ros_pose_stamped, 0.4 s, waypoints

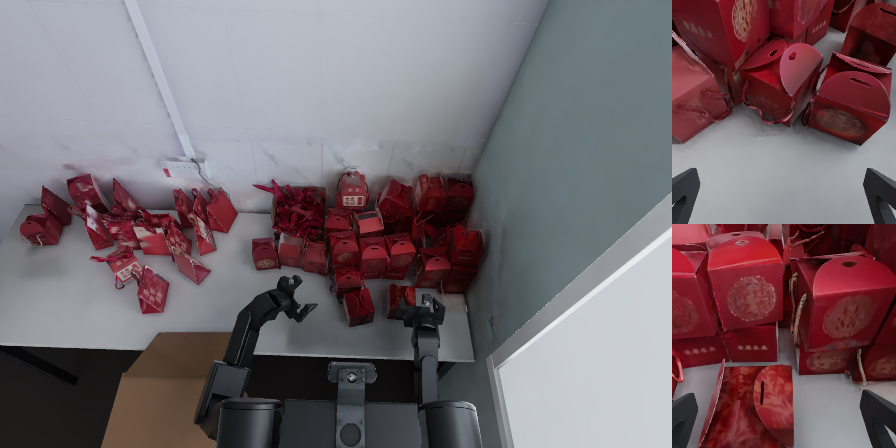R 439 -235 179, 93 -2 -37, -2 -100 -1, 99. L 450 133 166, 51 -66 -55, -78 -63 3, 99. Camera -113 43 1385, 57 0 -82, 3 -100 2
right_pose: {position: {x: 0.4390, y: -0.2354, z: 0.1793}, orientation: {x: 0.826, y: -0.012, z: 0.563, w: 0.003}}
right_gripper: {position: 0.0993}
left_pose: {position: {x: 0.4500, y: 0.1328, z: 0.1659}, orientation: {x: 0.797, y: -0.371, z: 0.424, w: 0.219}}
left_gripper: {position: 0.0988}

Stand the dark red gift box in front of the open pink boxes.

left_pose: {position: {x: 0.4600, y: 0.0894, z: 0.1530}, orientation: {x: 0.727, y: -0.527, z: 0.320, w: 0.303}}
